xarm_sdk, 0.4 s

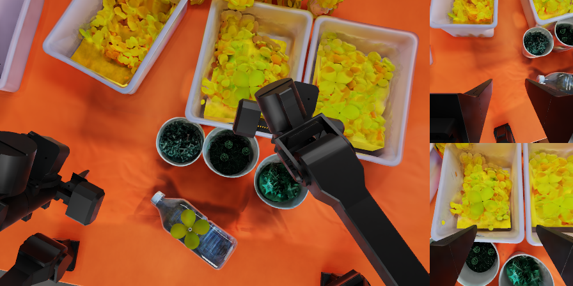R 338 -123 183, 51 2 -86, -7 -99 -7, 85. L 185 243 223, 43 -16 -89, -34 -94 1, 46. Camera 156 -6 842, 17 1 -99, 12 -99 1
right.set_servo_cartesian([338.5, -122.9, 183.3, -175.4, -30.3, -6.6])
right.set_gripper_position(839)
left.set_servo_cartesian([185.2, 242.9, 223.3, 179.5, -27.2, -19.7])
left.set_gripper_position(456)

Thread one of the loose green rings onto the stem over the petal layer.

right.set_servo_cartesian([288.8, -38.3, 135.7, -180.4, -28.9, -6.1])
left.set_servo_cartesian([185.1, 242.9, 223.2, 179.5, -27.2, -19.7])
left.set_gripper_position(458)
